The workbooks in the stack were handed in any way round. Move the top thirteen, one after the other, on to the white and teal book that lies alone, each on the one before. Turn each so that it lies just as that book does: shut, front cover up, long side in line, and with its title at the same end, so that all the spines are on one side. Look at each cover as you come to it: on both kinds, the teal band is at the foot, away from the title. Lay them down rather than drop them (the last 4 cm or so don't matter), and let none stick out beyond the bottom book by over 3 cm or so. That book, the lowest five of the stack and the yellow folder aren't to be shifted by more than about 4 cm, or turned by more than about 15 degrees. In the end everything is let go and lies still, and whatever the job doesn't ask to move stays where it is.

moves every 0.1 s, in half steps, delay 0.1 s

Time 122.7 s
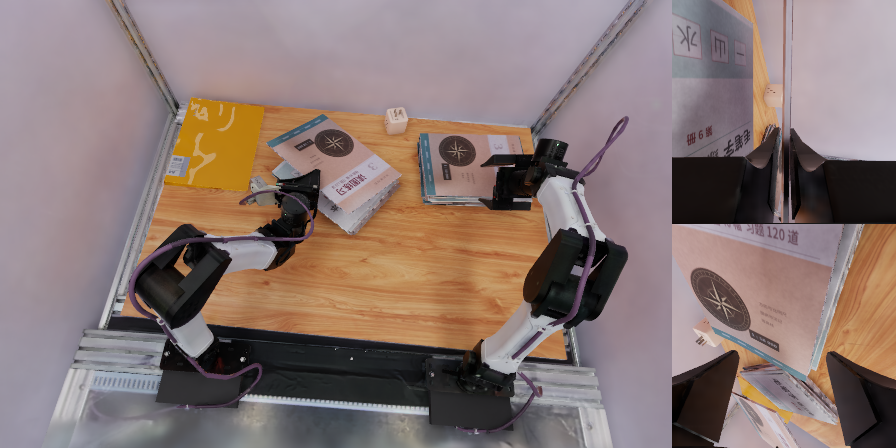C566 R601704373497586551501551414083 L488693371501521598513403521005

R500542466474506497500 L505500516506490506495
R496542466476504501500 L505496518506492504495
R495540468476502501500 L505494518506494504495
R493540468478502503500 L507496518504496504495
R493536470480502503500 L509496518504496502495
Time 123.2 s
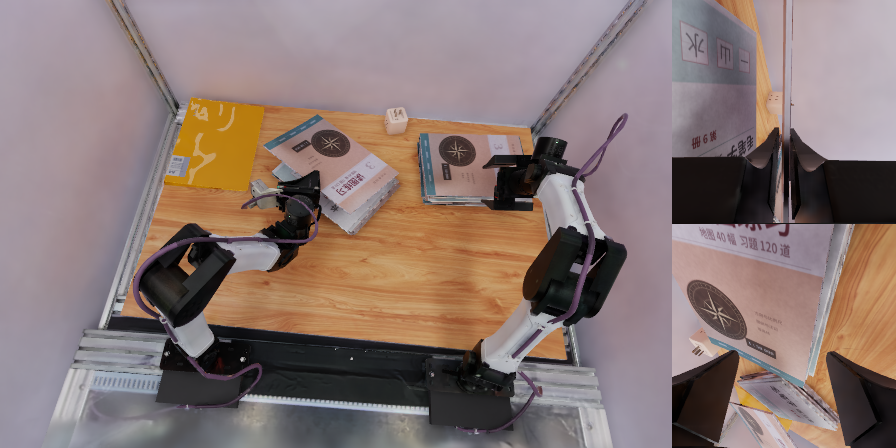C566 R602707371501589546500546411083 L487693371496520598514403521005

R493524476486500503500 L509496514
R495512484490500500500 L504496508
R498508490 L502496504
R498506496
hold
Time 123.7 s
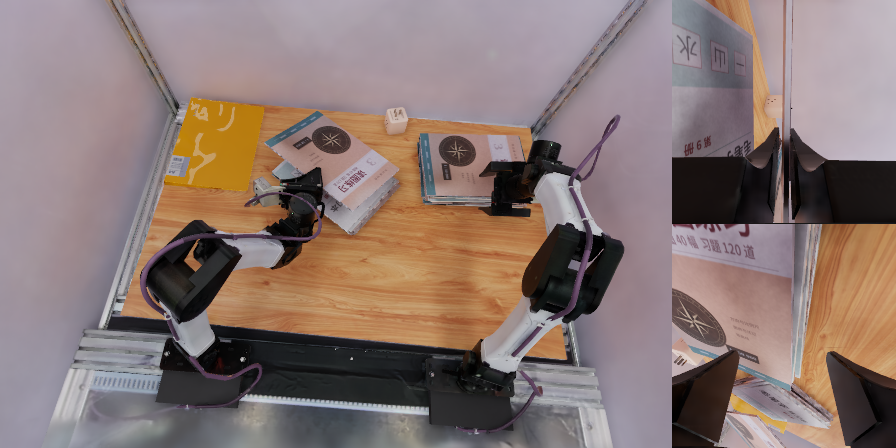C566 R601710368500592539499539408083 L488692373494518598514403519005

hold
R500498504 L500504498
R502498504 L500504498
R502498504 L500504498
R500498504 L500504498
R500496502 L500504498
R502496504 L500504498
R500496504 L500504498
R500496504 L500504498
R500496502
L500504498
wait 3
R503522512502498500500 L502528504494500506495
R503548522502494500500 L504552510490498510495
R501560520502494500500 L504570510489498513495
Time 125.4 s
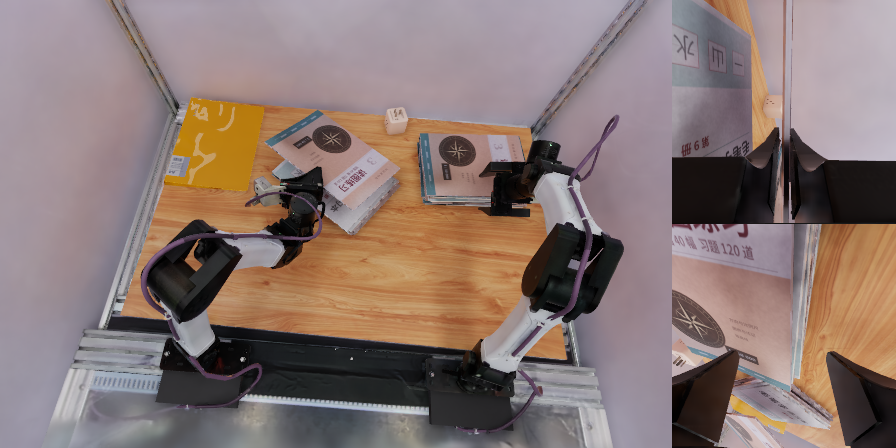C566 R602710369501592540499540408083 L489694373494519598515403520005

R499564512500494502500 L507570512488498511495
R496552502 L502556506492500508495
R494546496 L500544504496498504495
R493554484 L496546498488500511514
R495562474 L494554496481500517513
